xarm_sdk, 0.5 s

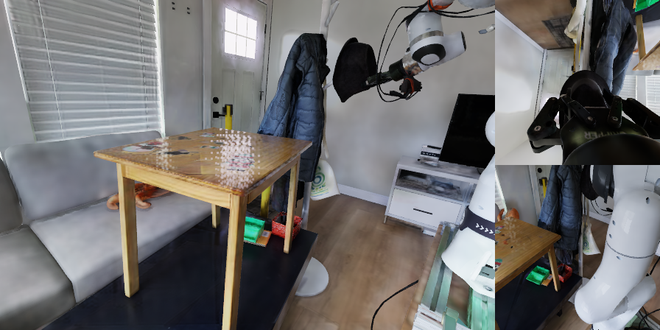R 491 -492 769, 89 -16 -44, 15 99 -6, 76. Camera 89 717 733, 64 -70 -30, -73 -69 5
arm.set_servo_cartesian([491.2, -492.4, 768.6, -171.6, 63.9, 178.9])
arm.set_gripper_position(738)

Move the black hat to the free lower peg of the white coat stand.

arm.set_servo_cartesian([504.1, -535.1, 712.1, -166.7, 64.0, 191.0])
arm.set_gripper_position(348)
